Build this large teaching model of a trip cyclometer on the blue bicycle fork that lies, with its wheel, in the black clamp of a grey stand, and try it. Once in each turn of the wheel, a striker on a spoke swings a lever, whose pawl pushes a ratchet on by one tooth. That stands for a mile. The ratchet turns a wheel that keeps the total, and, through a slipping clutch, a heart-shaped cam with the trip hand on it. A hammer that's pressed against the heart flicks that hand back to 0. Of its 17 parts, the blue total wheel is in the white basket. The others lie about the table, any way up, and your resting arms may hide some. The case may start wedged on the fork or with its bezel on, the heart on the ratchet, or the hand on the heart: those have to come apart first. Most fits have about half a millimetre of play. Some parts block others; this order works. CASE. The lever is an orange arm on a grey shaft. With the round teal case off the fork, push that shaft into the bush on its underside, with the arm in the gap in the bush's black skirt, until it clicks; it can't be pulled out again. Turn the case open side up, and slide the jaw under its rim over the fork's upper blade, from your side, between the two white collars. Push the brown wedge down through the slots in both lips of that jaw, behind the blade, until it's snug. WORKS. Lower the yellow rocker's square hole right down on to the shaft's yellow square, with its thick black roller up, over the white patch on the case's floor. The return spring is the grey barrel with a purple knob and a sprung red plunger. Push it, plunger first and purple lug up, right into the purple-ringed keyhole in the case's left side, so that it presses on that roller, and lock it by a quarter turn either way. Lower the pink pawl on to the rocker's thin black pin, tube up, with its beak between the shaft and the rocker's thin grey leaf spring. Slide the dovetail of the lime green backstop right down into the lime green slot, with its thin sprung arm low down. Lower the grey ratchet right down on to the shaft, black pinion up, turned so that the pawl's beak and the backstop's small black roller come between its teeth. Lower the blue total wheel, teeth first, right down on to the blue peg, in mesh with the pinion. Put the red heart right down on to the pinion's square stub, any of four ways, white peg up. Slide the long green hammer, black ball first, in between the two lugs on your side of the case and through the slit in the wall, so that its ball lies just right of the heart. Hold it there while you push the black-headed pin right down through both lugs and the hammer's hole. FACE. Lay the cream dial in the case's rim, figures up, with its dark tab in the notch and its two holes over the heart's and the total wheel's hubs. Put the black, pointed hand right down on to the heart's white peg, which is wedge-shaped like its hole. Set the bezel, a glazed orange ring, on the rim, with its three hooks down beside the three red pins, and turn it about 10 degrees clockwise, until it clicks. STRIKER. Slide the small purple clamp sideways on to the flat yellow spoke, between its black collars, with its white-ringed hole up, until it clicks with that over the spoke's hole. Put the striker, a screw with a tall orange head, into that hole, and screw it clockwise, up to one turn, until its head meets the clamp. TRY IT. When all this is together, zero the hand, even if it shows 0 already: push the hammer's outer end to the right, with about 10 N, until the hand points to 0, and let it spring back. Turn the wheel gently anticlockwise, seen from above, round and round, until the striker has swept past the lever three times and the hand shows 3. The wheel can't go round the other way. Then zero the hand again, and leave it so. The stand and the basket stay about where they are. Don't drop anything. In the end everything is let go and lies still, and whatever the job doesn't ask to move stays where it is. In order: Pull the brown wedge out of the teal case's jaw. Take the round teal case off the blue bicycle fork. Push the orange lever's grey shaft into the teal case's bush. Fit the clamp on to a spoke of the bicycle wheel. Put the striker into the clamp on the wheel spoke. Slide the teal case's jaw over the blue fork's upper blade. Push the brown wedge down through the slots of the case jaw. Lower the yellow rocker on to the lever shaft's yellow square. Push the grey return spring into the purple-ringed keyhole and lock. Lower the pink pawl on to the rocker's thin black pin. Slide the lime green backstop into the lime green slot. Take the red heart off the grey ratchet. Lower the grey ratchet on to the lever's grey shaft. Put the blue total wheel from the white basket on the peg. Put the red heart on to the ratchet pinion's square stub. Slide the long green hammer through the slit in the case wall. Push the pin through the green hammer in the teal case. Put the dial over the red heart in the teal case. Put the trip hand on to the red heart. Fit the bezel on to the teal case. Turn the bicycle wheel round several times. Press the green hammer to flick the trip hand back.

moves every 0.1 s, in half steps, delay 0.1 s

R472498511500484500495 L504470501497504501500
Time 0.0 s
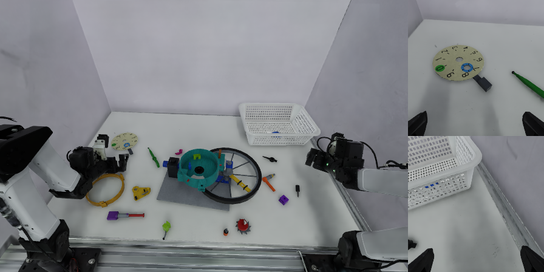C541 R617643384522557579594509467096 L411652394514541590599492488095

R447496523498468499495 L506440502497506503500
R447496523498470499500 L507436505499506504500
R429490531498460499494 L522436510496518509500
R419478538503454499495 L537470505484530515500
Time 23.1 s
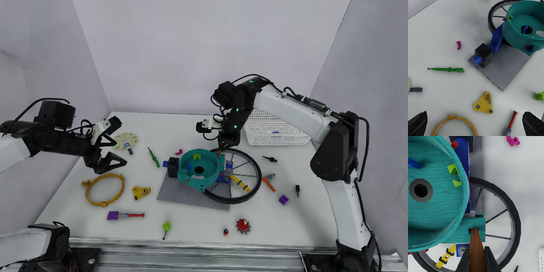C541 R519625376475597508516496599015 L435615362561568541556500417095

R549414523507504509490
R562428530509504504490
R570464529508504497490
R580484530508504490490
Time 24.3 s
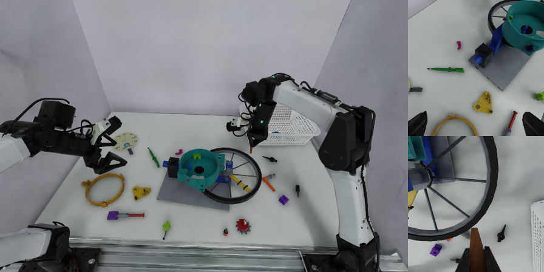C541 R552632387497600504525497597015 L435615362561568541556500417095

R573464515515502495490
R583470512512502492490
R594474512512504492490
R595476514512504490490
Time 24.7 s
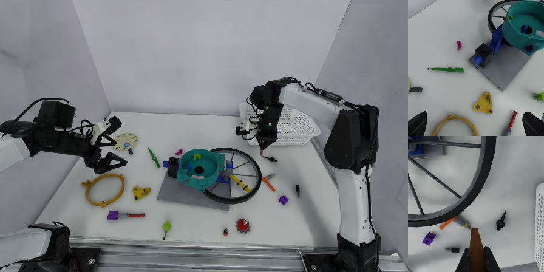C541 R562635387504600501526498597015 L435615362561568541556500417095

R592480511511504489490
R590482510511504489490
R589484512511502489490
R590486510511502489490
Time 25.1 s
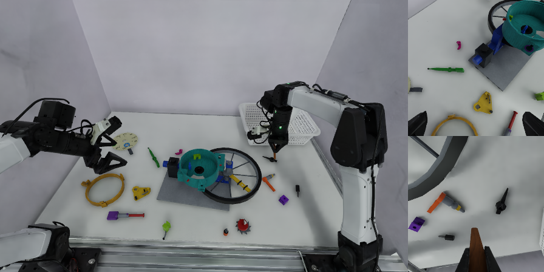C541 R576639387513599497528500596015 L435615362561568541556500417095

R591488509511502487490
R591490509511502487490
R587490507511502487490
R587492503509502488490
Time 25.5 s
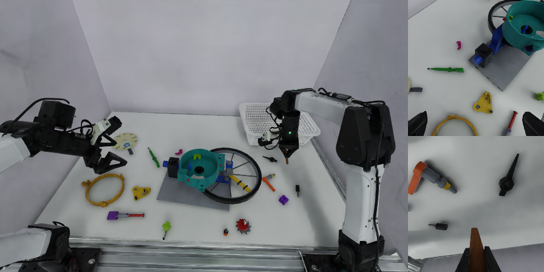C541 R590645385522597491530502596015 L435615362561568541556500417095

R582492499509502488490
R574490496508502490490
R565484497510500491490
R545474504513500494490
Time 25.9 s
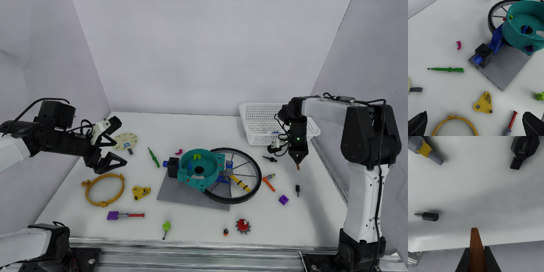C541 R600650382527595486531505595015 L435615362561568541556500417095

R535476509514500497490
R525480512515500499490
R522484508515500499490
R522484508513500499490
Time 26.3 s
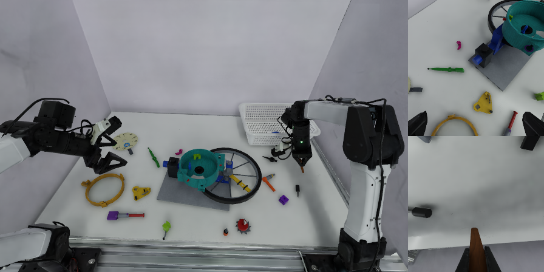C541 R604652381530594485530506595015 L435615362561568541556500417095

R521480512515502499490
R520478514515502499490
R521482512515502499490
R520482510513502500490
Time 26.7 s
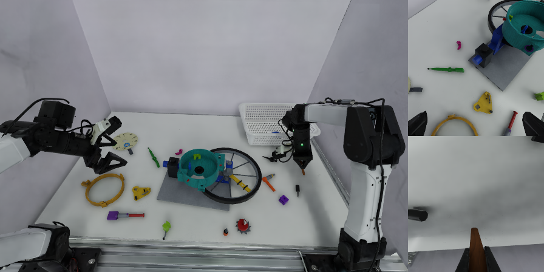C541 R605655380531594485530505595015 L435615362561568541556500417095

R517478513513502500490
R514472514515502501490
R512470513513502500490
R512470513513502500490
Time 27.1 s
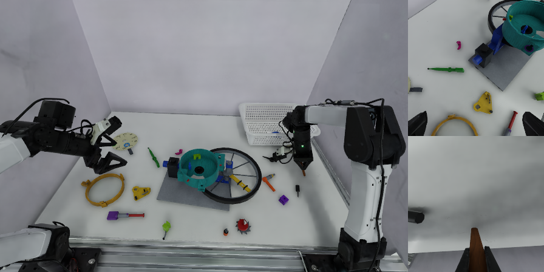C541 R606656380531594485530505595015 L435615362561568541556500417095

R512470513513502500490
R512470513513502500490
R511470511513502500490
R507474509511500500490
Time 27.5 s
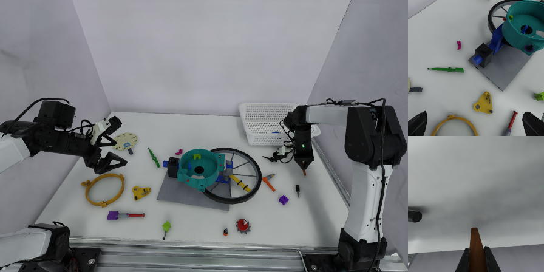C541 R607655381531594487531503595015 L435615362561568541556500417095

R502484505506500500490
hold
R499508497
R499508497
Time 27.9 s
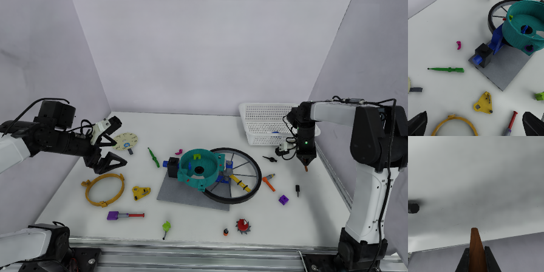C541 R608652382531595491531499595015 L435615362561568541556500417095

R499508497
R499508497
R499508497
R499508497
R498506499
R498506499
R498506499
R494518500497500501509
R489528502
R479532505
R469530508
R463526512
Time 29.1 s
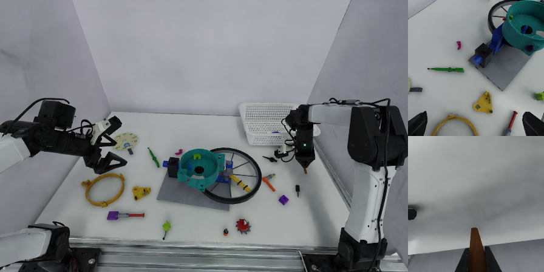C541 R608655382531594489531501595016 L435615362561568541556500417095

R457522512
R460522515
R462528516503504503500
R459534517503504508500
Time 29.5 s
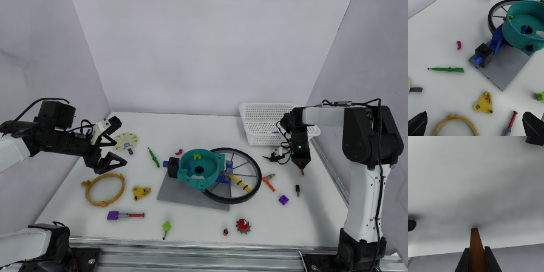C541 R605657382535593489530500595016 L435615362561568541556500417095

R459538517503504510500
R464536516503504510500
R472528513503504510500
R474528514503504508500
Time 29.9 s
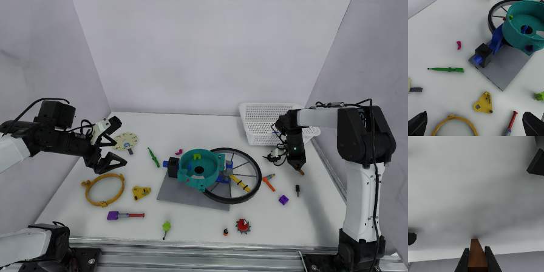C541 R603661383535593489530500596016 L435615362561568541556500417095

R476528512503504508500
R474532512503504508500
R474532512503504508500
R479526511503504508500
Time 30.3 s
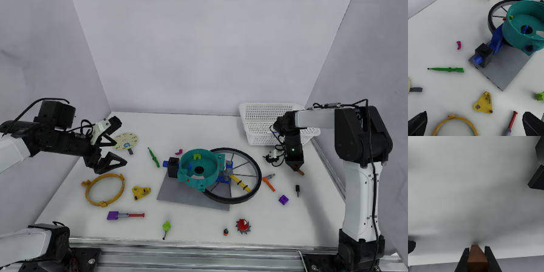C541 R601662383535593489530500595016 L435615362561568541556500417095

R481522510503504508500
R482518508503504508500
R482516508502502507500
R482516508502502507500
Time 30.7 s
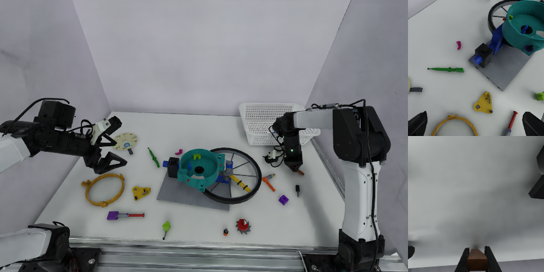C541 R601664384535593489530500595016 L435615362561568541556500417095

R484514509502502507500
R484512509503502508500
R486508508504502506500
R489502507502502505500
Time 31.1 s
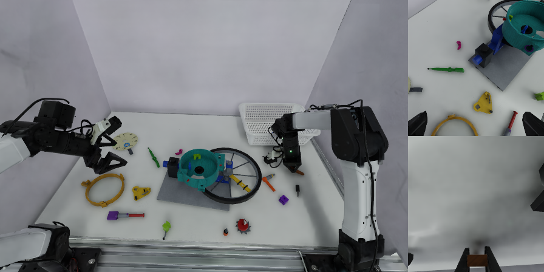C541 R600665384534593489531501595016 L435615362561568541556500417095

R490500503
R490500503
R492498503
R493498502
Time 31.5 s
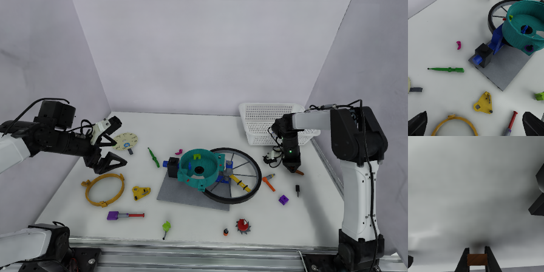C541 R600666384533594489532501595016 L435615362561568541556500417095

R495496502
R497496503
R499496502
R502496501
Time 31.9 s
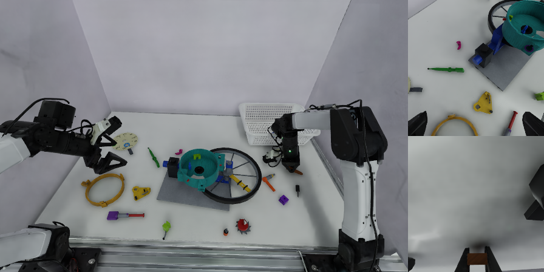C541 R598666385530595489532501595016 L435615362561568541556500417095

R504496500
R506496500
R506496500
R506496500
R506496500
R504496500501500496514
R504496500501498496514
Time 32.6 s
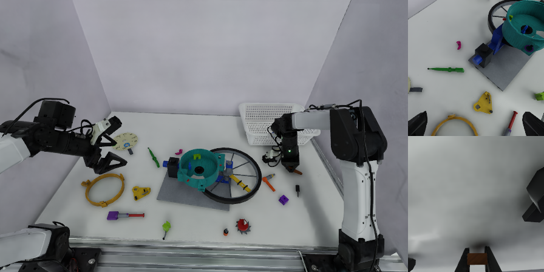C541 R598666385530595489532501595018 L435615362561568541556500417095

R504496500501500498510
R506496496
R508496497
R508496497
R505462498
R503428499501502498500
R476414506508506501500
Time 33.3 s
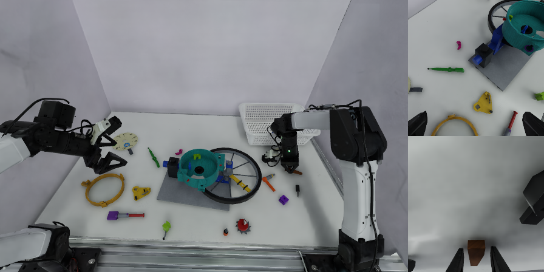C541 R598666385530595489532501595029 L435615362561568541556500417095

R452410514516510502500
R436418512519512505500
R420426508521514508500
R418432508520516510500
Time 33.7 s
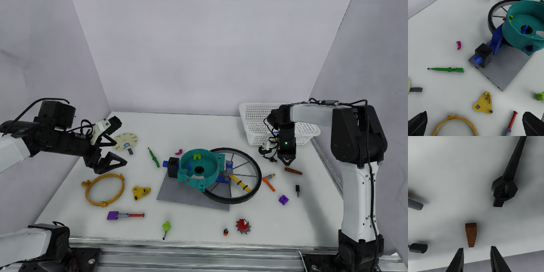C541 R591657389529596495534494594029 L435615362561568541556500417095

R419432506521520512500
R415430504522520515500
R415428500522520517500
R415428498521520519500
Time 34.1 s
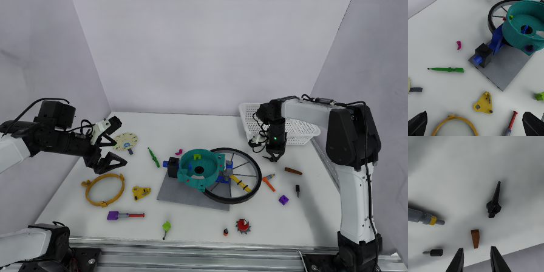C541 R578651391526597503539487591029 L435615362561568541556500417095

R415424494520520520500
R414424489519522522500
R416424485518520522500
R414424478517520523500
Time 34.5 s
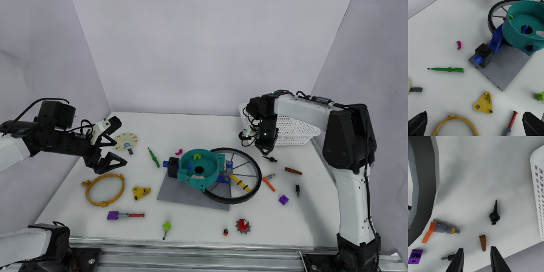C541 R565644391520598510546482587029 L435615362561568541556500417095

R416424473514520525500
R428428471512518524500
R428426469512518526500
R427426466512518526500
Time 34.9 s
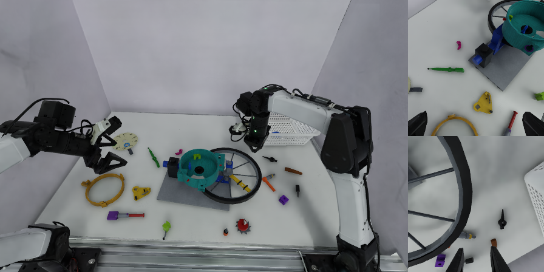C541 R553637388512598515553481582029 L435615362561568541556500417095

R431430468510518525500
R425430465511518528500
R424432465510518530500
R432436466509516527500
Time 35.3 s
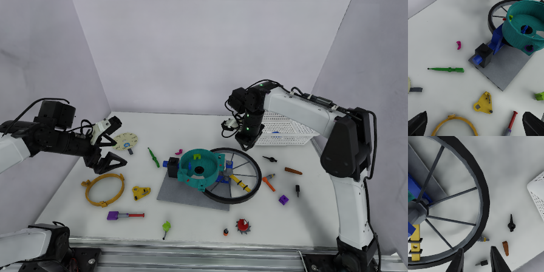C541 R542632384505598518560482578029 L435615362561568541556500417095

R425434465510516530500
R420436461510518530500
R426440464510518530500
R425444461510518531500
